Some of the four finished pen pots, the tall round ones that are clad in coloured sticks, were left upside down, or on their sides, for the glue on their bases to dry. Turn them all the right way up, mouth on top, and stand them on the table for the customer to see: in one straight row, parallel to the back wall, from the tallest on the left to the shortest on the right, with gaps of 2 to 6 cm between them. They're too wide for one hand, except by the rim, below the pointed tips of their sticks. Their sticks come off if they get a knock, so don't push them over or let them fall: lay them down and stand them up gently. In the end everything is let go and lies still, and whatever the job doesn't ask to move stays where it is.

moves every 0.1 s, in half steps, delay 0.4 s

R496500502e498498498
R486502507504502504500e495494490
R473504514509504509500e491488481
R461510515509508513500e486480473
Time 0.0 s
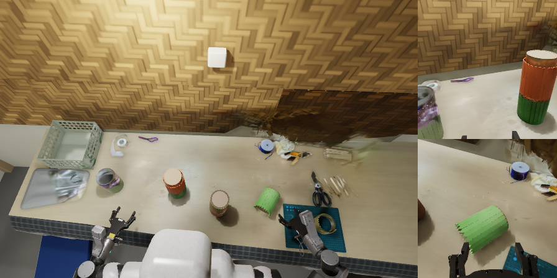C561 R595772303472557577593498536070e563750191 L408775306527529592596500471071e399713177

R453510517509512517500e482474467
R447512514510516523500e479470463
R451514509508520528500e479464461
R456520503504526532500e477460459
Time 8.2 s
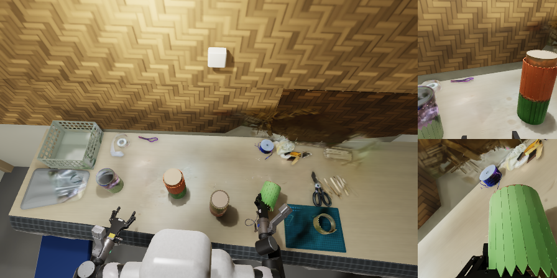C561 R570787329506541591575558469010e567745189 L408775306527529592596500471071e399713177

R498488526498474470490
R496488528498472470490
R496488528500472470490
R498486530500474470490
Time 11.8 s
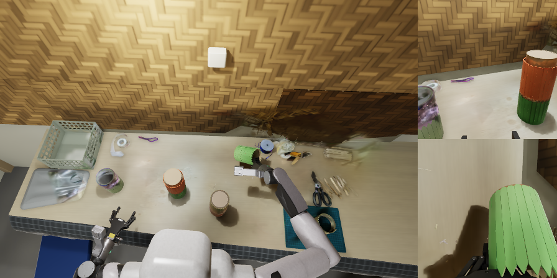C561 R561784370485580558501441581010e604727259 L408775306527529592596500471071e399713177

R492500529498474472490
R494502528498474472490
R492502527498474472490
R494502524498476472490
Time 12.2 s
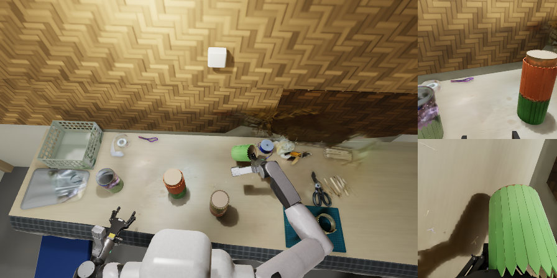C561 R560784376492583555474445579010e600727267 L408775306527529592596500471071e399713177

R492502525498476472490
R494504524498474472490
R494504522498474472490
R497502514499486484490
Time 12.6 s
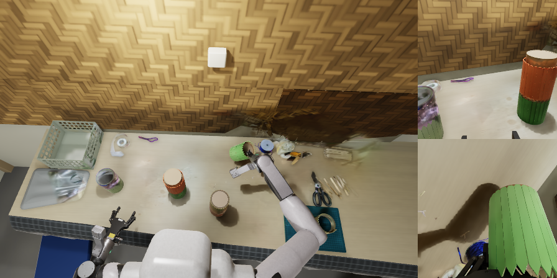C561 R559786381501585552445457572010e596726275 L408775306527529592596500471071e399713177

R495502512499486484490
R499504514499482478490e488480525
R493502511497486484490e490480523
R497498514499486482490
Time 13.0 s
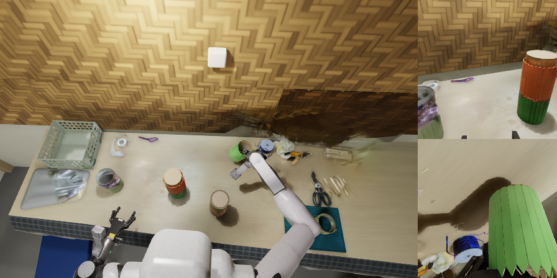C561 R559787385507586551429468563010e592725281 L408775306527529592596500471071e399713177

R499502516499482478490
R497506510499484482490
R497502510499486484490
R497502510499484484490
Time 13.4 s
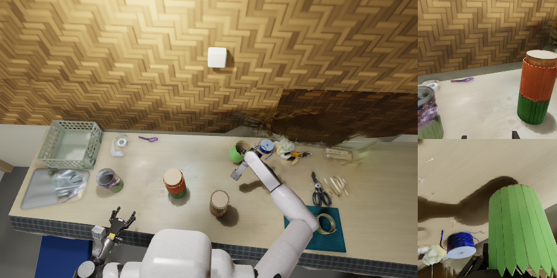C561 R558788387512585551419479555010e590722284 L408775306527529592596500471071e399713177

R497502510499484484490
R499502508499490488490
R497502508500496494490
R497504508
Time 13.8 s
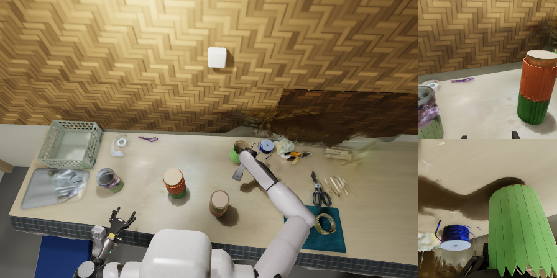C561 R558789389518584552410493543010e587721287 L408775306527529592596500471071e399713177

R499504508502498498490
R498504506
R498506506e497490508
R498508506500498498490e495490508
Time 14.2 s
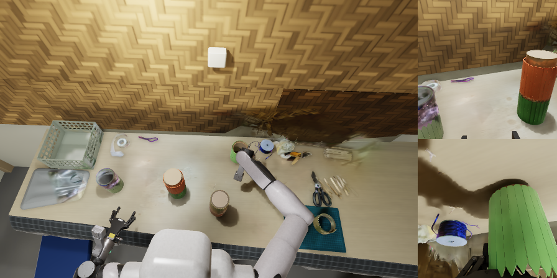C561 R558790390520583552408498539010e586721289 L408775306527529592596500471071e399713177

R501502508
R499502508
R499504508
R498502506
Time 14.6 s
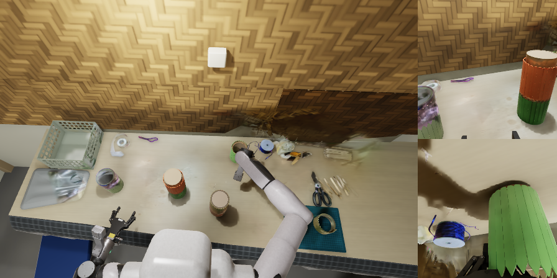C561 R558792391520583553408499538010e585721289 L408775306527529592596500471071e399713177

hold
hold
hold
hold
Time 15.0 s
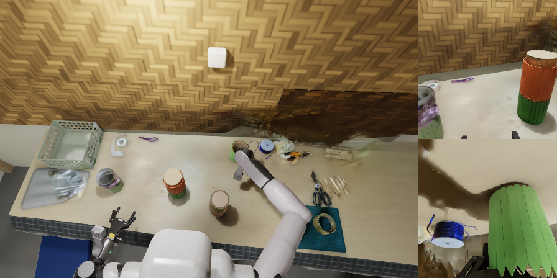C561 R558793392521582553407499538010e584720290 L408775306527529592596500471071e399713177

R500502502
R500506500
R500508500
R500510498
R500512498
R500512498
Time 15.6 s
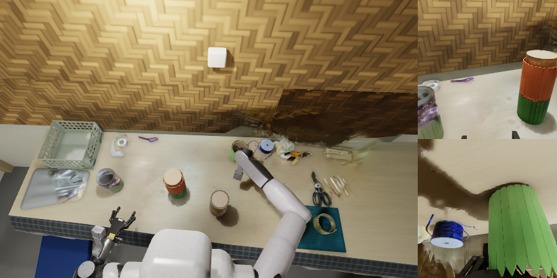C561 R557793392521582553407499537010e584720291 L408775306527529592596500471071e399713177

R500512498
R500500500
R500500500
hold
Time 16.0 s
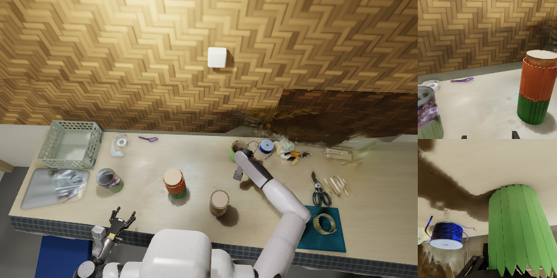C561 R557794392521582553407499537010e583721291 L408775306527529592596500471071e399713177

hold
R500502498500500500516
R500502498500500500516
R500502498500500500513
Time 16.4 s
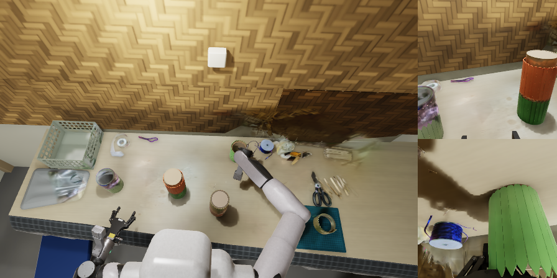C561 R557794393521582553407499537010e583721291 L408775306527529592596500471071e399713177

hold
hold
hold
hold
